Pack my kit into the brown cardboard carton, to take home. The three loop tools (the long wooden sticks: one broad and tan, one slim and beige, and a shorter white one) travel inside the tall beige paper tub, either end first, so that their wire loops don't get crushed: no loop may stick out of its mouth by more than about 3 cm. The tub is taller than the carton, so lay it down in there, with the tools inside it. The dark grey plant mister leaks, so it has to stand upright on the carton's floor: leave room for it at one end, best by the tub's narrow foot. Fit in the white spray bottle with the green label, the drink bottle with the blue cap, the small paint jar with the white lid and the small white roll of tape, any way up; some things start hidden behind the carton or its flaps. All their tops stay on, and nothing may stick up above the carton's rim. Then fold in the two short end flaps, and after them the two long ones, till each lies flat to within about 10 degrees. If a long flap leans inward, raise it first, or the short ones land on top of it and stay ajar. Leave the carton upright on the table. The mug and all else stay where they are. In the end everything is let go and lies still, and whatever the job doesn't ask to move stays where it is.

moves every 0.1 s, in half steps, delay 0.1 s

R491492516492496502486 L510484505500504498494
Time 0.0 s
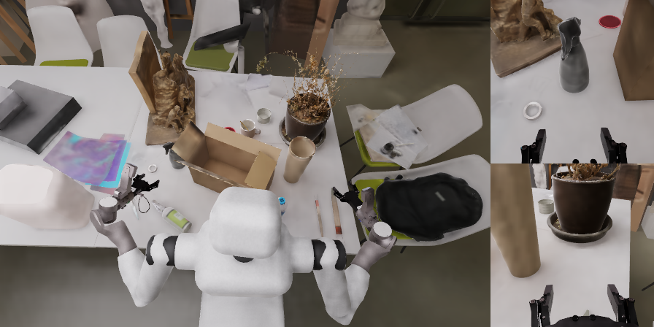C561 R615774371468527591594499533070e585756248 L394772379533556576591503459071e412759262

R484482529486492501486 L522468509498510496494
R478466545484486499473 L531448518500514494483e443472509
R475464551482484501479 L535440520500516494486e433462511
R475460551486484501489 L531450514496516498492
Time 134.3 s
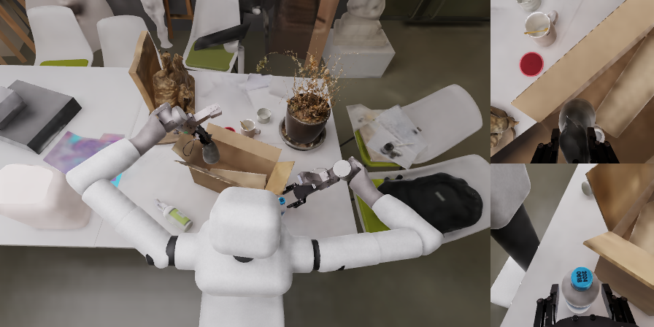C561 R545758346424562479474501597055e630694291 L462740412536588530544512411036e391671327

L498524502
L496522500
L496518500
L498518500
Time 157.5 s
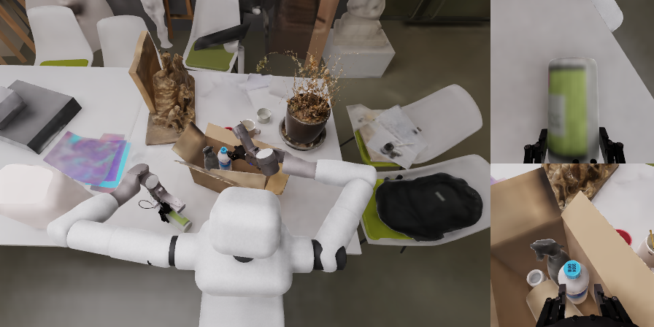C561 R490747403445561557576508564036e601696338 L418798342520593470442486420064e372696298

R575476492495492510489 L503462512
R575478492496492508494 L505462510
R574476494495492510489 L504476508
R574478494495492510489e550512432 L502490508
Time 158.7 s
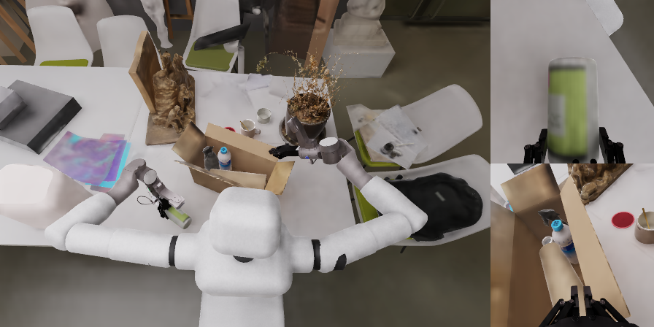C561 R532738395423555533556531577007e626697306 L419791344521593471442488419064e371696296

R580512502490494501493
R578512504490494499500
R576516502490494499500e502512496
R574520498490494501500e500514498
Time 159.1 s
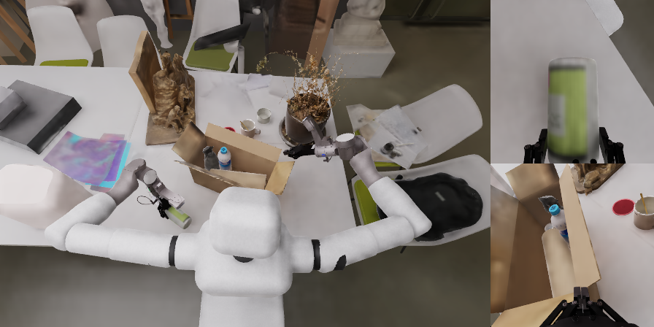C561 R547740394421556524550537579000e627697303 L419791344521593471442488419064e371696296

R570526494488492501500
R548530470486488501500
R523534451486484503500
R513532449488484503500
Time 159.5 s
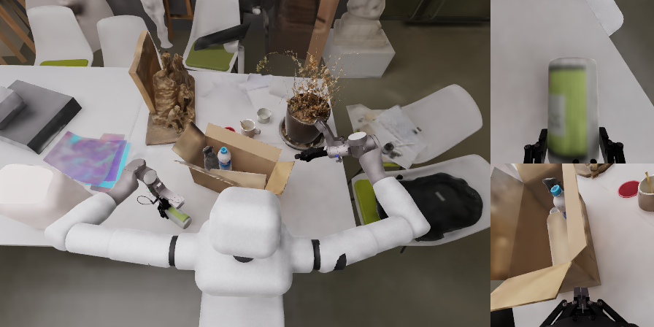C561 R557745389418556511542544579000e627698303 L419791344521593471442488419064e371696296

R498526456492490504500
R482518461494492504500
R478514463496492504500
R482510469496494504500
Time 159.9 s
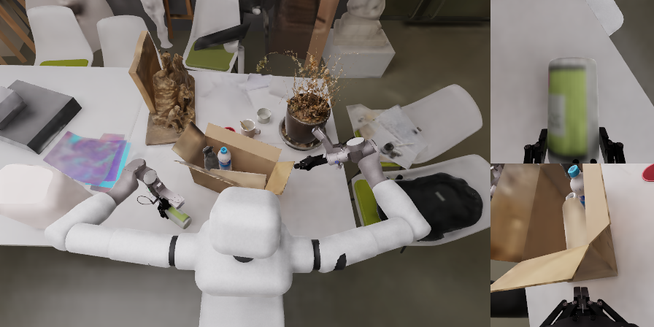C561 R556749380416555502534549580000e628699301 L419791344521593471442488419064e371696296

R485510475496494502500
R493506486
R493506488
R493506488498498502500
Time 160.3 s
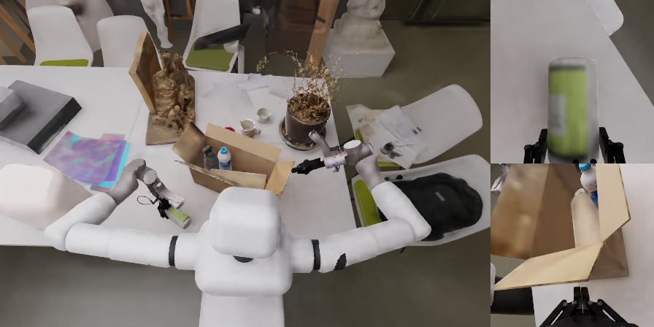C561 R553750376416554498530551581000e628699301 L419791344521593471442488419064e371696296

R493504488
R495504490
R495504490498498500500
R495504490
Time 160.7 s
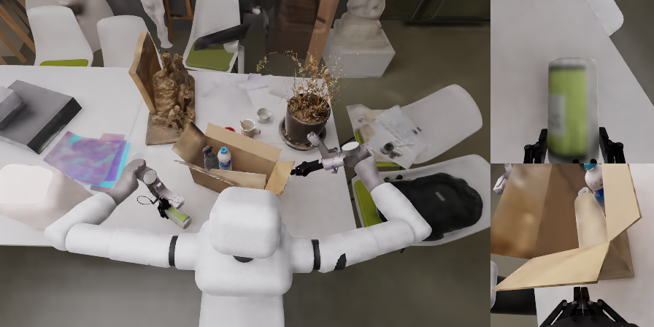C561 R551751374415553497529552581000e628700300 L419791344521593471442488419064e371696296

R495506490498498502500
R496504492
R500504496
hold
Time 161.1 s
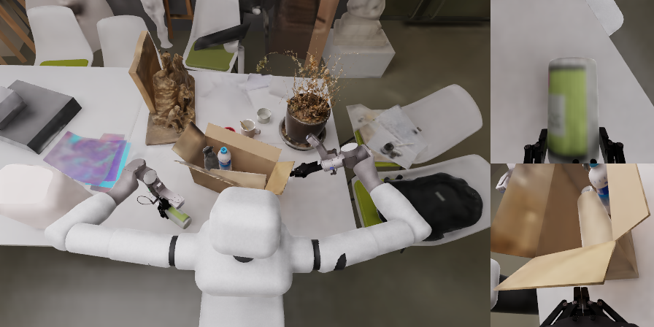C561 R550751373415552495528552581000e628700300 L419791344521593471442488419064e371696296

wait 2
L520490495496494498490
L539480490494488494490
L553470489492488492490
L559466487490486491490
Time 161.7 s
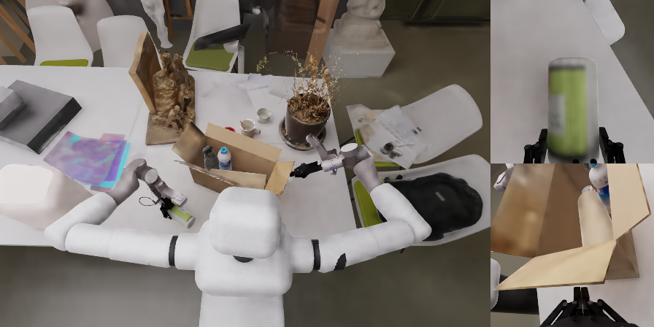C561 R550752373415552495528553580000e628700300 L424788343526592469447487416064e371696296

L563466487490484491490
L563466485488484491490
L563464485488486491490
L563464485490486491490
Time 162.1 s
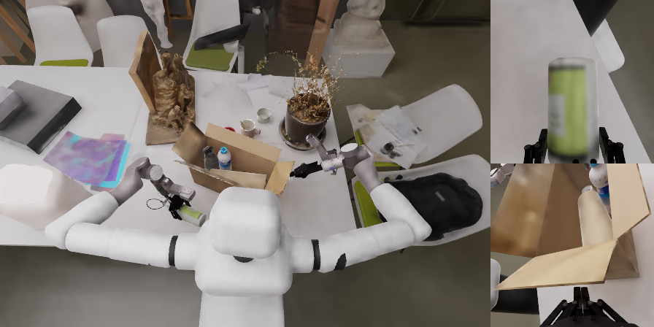C561 R550752373415552495528553580000e628700300 L437781340536587465458482411064e371696297

L543478490494490494490
L555466487492486492490
L583446484489478487490
L589428487495482486490
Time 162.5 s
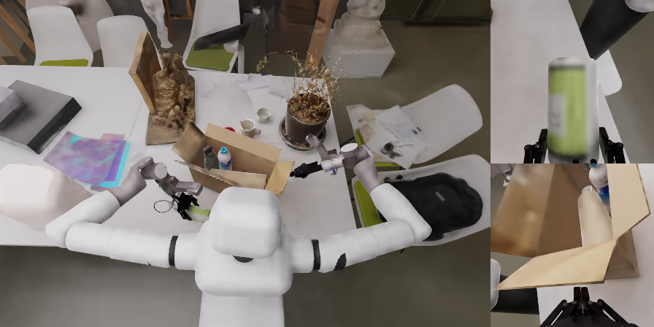C561 R550752373415552495528553580000e628700300 L449773337546581465468478408064e371695297

L580422494501484488490
L570410506512488491490
L557404513520494493490
L543396524530500496490
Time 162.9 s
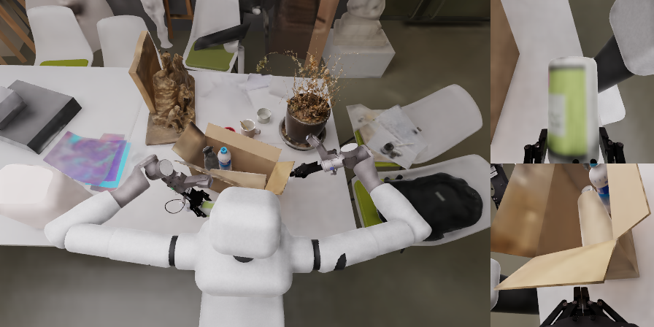C561 R550752373415552495528553580000e628700300 L465756337556578472477482404064e371694296

L528394532536502498490
L516398537540506500490
L506406538540508502490
L504412542540508504490
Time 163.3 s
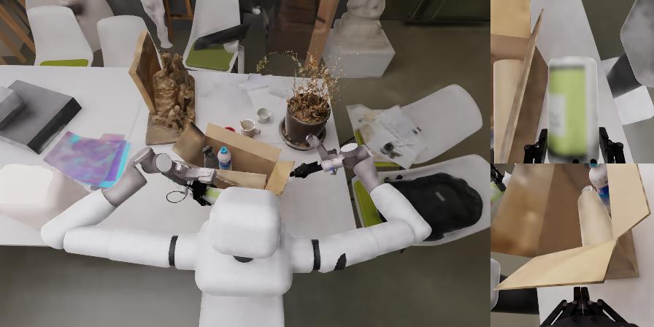C561 R550752373415552495528553580000e628700300 L470735343557582491475507403064e371691296

L506416546540508506490
L519428565538510508490
L532440582536510508490e523462567
L538480574520506507490e528468574
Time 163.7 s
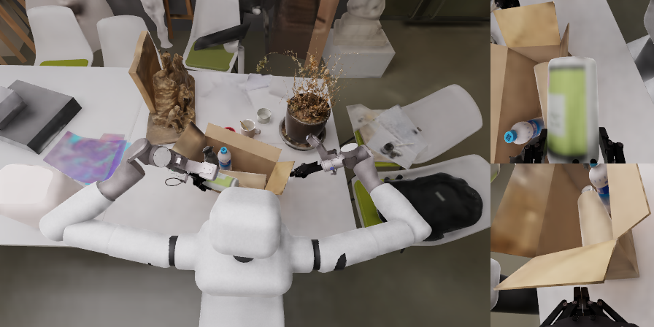C561 R550752373415552495528553580000e628700300 L473720354553584510467531411064e373686301

L543516556504504506490
L541536552498502508490
L526524533
L525532527494500504490
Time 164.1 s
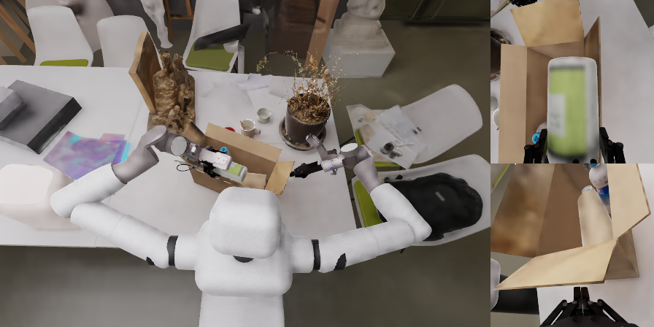C561 R550752373415552495528553580000e628700300 L481721366550586513464534413064e379680315

L530546536490500505490
L536556538488498507490
L525538525492498504490
L525540525492500504490
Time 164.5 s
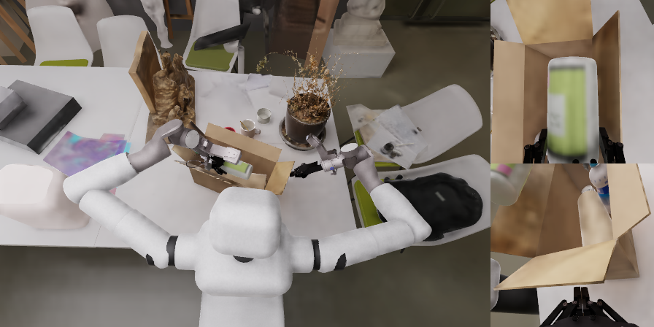C561 R550752373415552495528553580000e628700300 L486729372547588508463527411064e386678325

L530550534490498503490
L536558536488498505490e549494553
L525540523490500503490e536490536
L519542523490498505490
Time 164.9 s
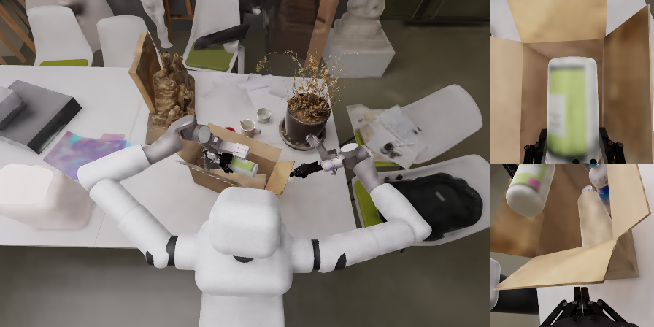C561 R550752373415552495528553580000e628700300 L492738378545589501463520409064e393678333

L523554529486496505490
L527566529484498505490
L515544517490498503490
L502548504486496505490
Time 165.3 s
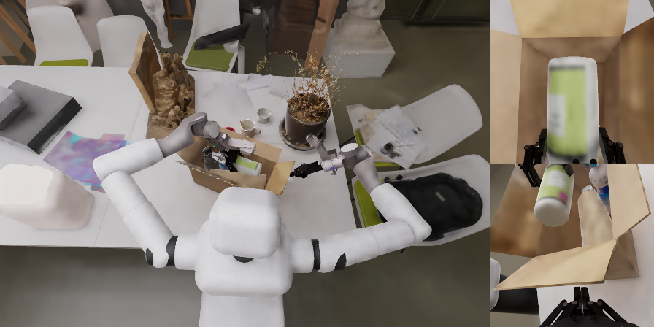C561 R550752373415552495528553580000e628700300 L496747383542591494464511407064e401679340

L492562500478496505490
L490570497476496505490
L488566497480494503490
L488562495484496503490
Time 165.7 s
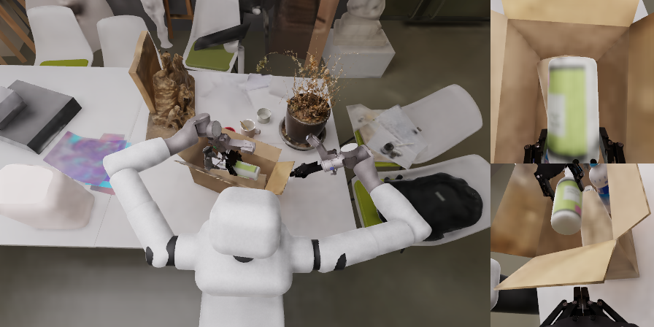C561 R550752373415552495528553580000e628700300 L495758383540590483467497406064e405683344

L488552493486498503490
L494542494492498502490
L498536496496498502490
L498532496496500502490e512500507
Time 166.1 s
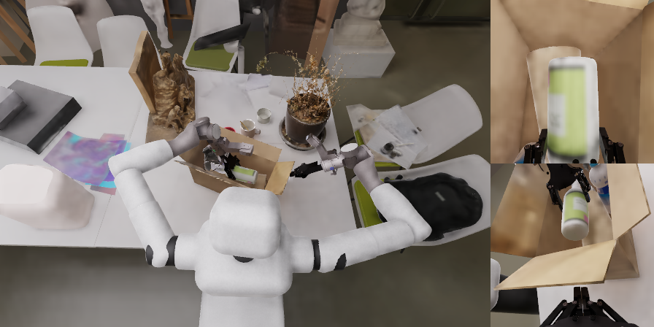C561 R550752373415552495528553580000e628700300 L493767382539589477469489406064e406687346

L500528498e512496507
L498516500
L500510500
L502512500
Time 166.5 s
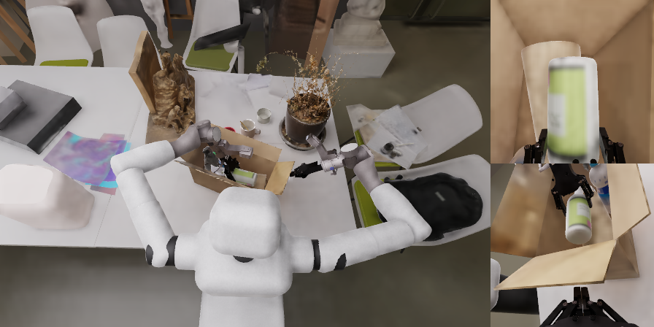C561 R550752373415552495528553580000e628700300 L493772382539589475469487406064e408688347

L500516498
L500516498
L500514498
L500516498498500500490e510494505
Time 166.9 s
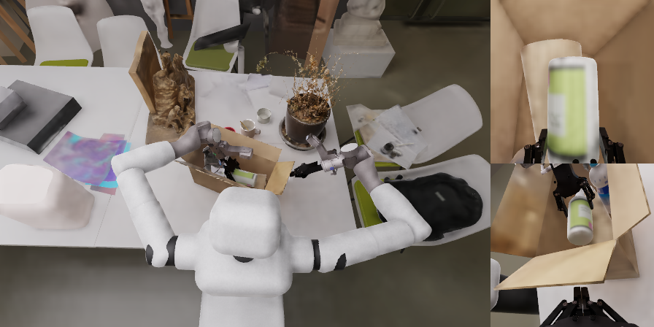C561 R550752373415552495528553580000e628700300 L493773382539589476469488406064e408688347

L500514498e510492505
L498506502
L498504502
L500504502
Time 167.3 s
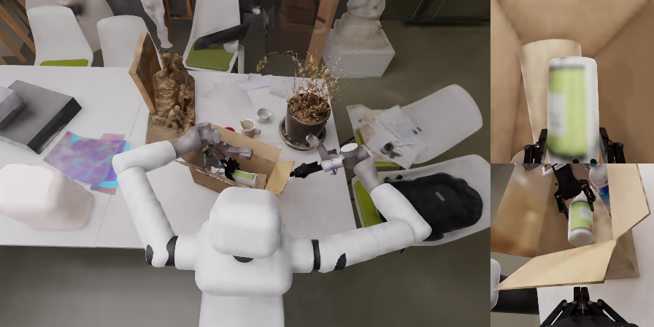C561 R550752373415552495528553580000e628700300 L493775382539588475469487406064e409688347

L500504502
L500504500
L500504500
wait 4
L498502500500500500514
L498502500500500500508
L498502500500500500506
hold
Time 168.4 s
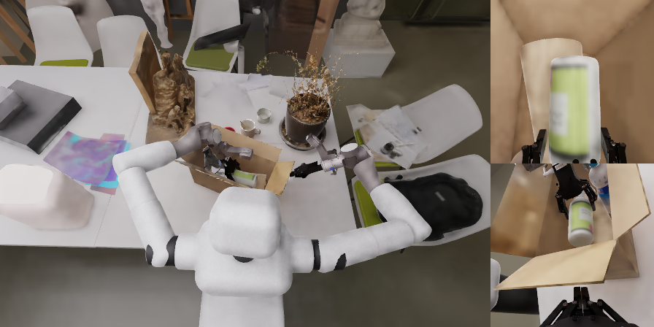C561 R550752373415552495528553580000e628700300 L493775382539589475469487406069e409688347

hold
hold
hold
L494484504
L486468509498500496500
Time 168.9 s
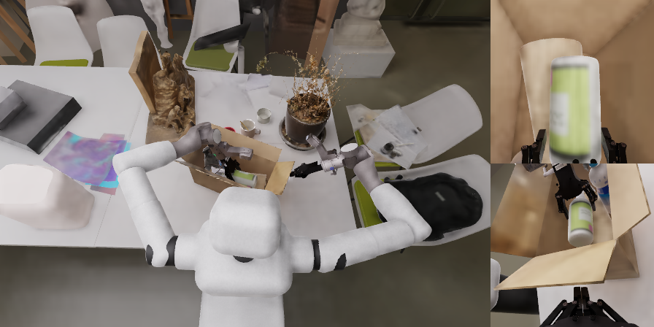C561 R550752373415552495528553580000e628700300 L493775382539588474469487406070e409687347

L483442519499498490500
L483426523497496486500
L495406526497494478500
L505396528497492472500
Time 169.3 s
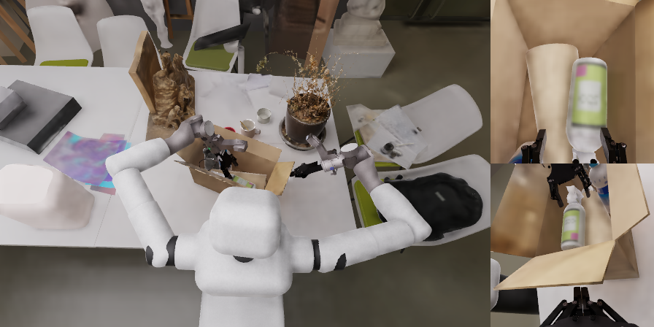C561 R550752373415552495528553580000e628700300 L490763384546584472468486406070e405685344

L480420533505490476477
L454450536513486483477
L444464531515486487486
L444468529517488487476
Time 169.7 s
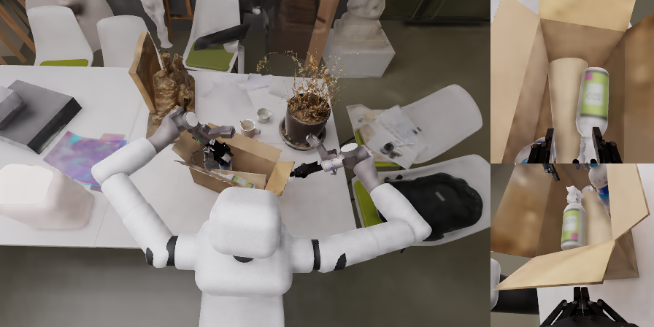C561 R550752373415552495528553580000e628700300 L484750390561577480474495403049e396685338

L440470529517486487478
L438474529517486489488
L438474531516488491483
L438472531516488491484
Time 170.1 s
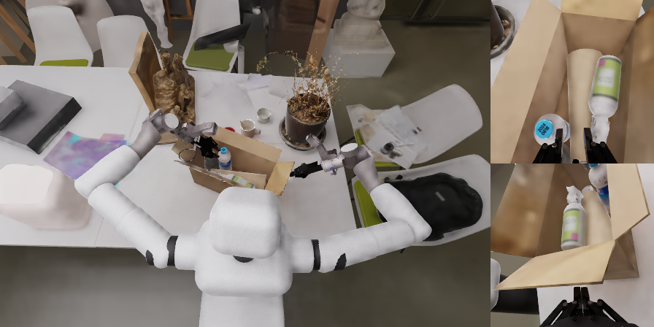C561 R550752373415552495528553580000e628700300 L472745396568573494483508402023e387686329

L438472533516488493491
L440474533514488495494
L440474535514490495495
L438474537514490495500
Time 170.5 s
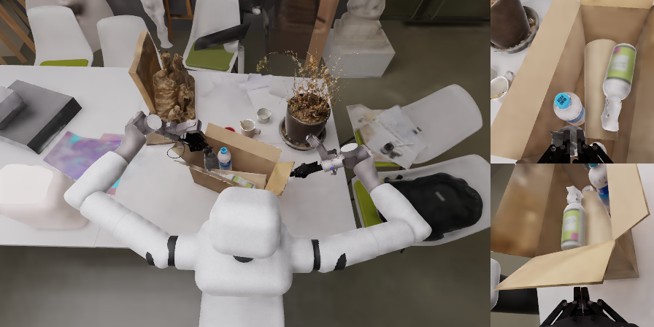C561 R550752373415552495528553580000e628700300 L460740403571570507491519402006e382687322

L436474537512490497496
L436474537510492497500
L438474537510492497500
L438476537510492499500
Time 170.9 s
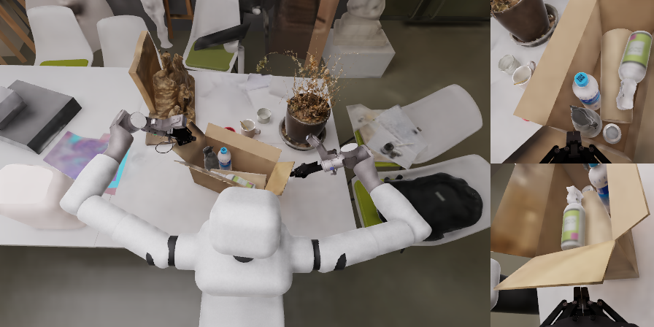C561 R550752373415552495528553580000e628700300 L447736410572567517497527404000e380688318

L438478537510494501500
L438478539510492501500
L440494539512496497500
L444512539514500495500
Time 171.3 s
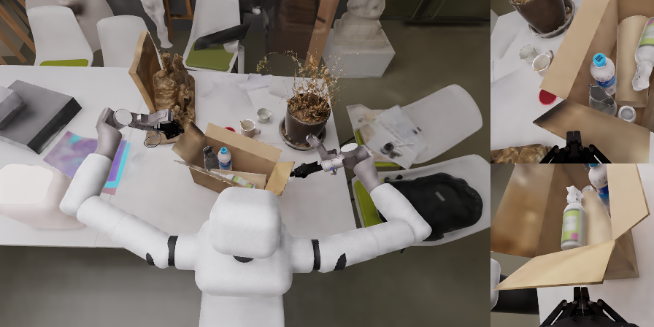C561 R550752373415552495528553580000e628700300 L434732417572565525502535406000e379689318

L450522533510500495500
L485536515504504494500
L512544503500506496500
L520544495498508496500
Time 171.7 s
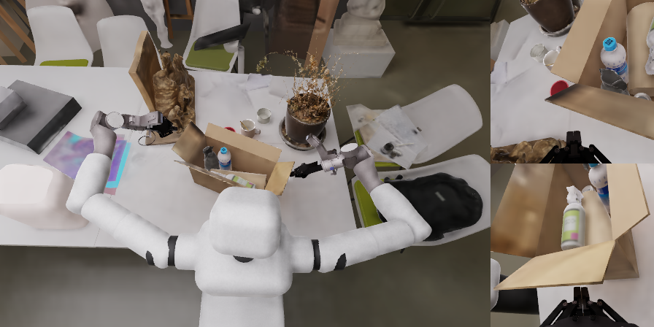C561 R550752373415552495528553580000e628700300 L428737422575560528501541409000e381691322

L516534497500506496500
L510530499500504498500
L510522497498504498500
L510516497
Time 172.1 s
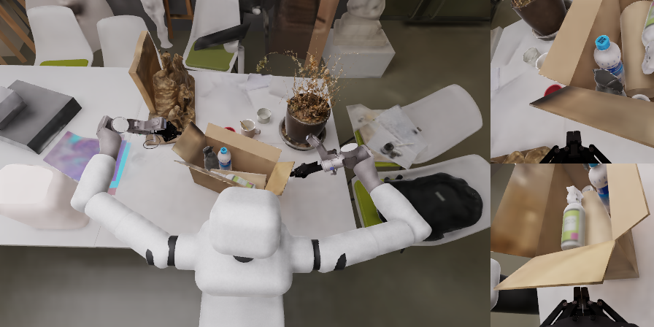C561 R550752373415552495528553580000e628700300 L431744421577558525498541409000e382694324

L510514497500502498500
L510512497
L508512496500504500500
L508510496
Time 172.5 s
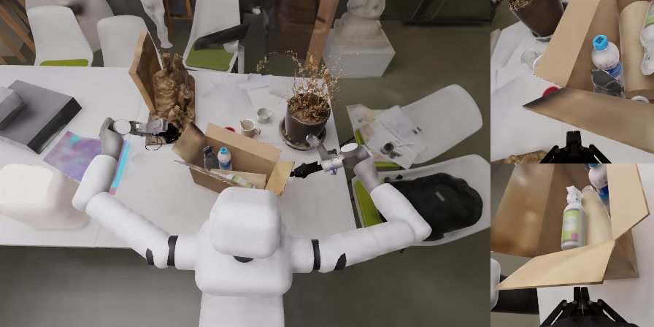C561 R550752373415552495528553580000e628700300 L432746421578558524498541409000e383695324

L508510498498502498500
L508508498
L504506498
L504500500
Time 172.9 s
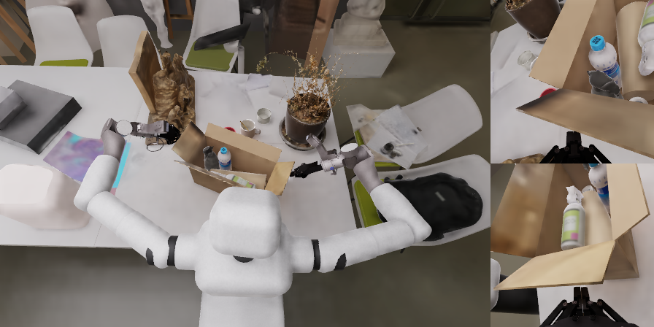C561 R550752373415552495528553580000e628700300 L433748420579557522497540409000e383695325

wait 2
R488484503 L516486495
R478470507 L531472490
R463454514504498498500 L543456482
R457450518504500496500 L549452477
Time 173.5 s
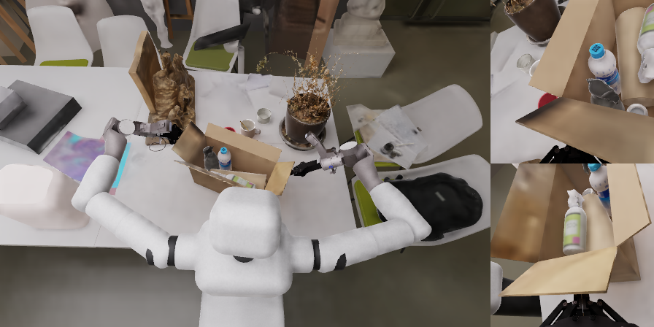C561 R548748374415553496529553580000e628699301 L438745419579557522497540408000e382694323

R447452521 L557462473
R443460523504500496500 L562472471
R439474525504498496500 L566488469
R437482525504498496500 L566502467
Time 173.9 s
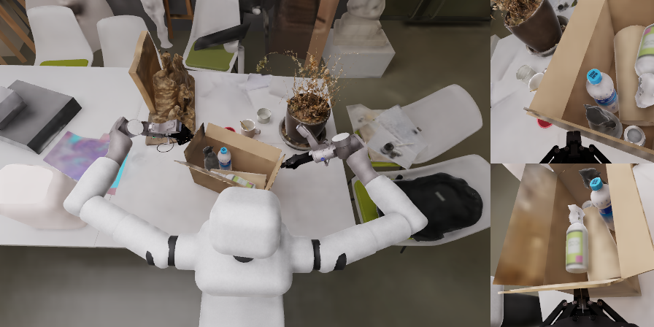C561 R538741379416555498531551580000e626698307 L449740414579557522497540408000e379692319

R437500525 L560520469
R437510525502500496500 L556532471
R443528521e476524541 L543544474
R451532516502500496500e478528535 L531546480e498522500
